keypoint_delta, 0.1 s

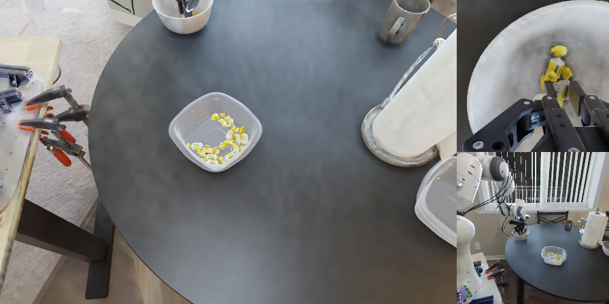R -116 549 722, 0 100 0, -65 0 76, 22. Camera 587, 1 89 46, 100 -1 0

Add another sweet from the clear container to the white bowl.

R499479499503501497497501503
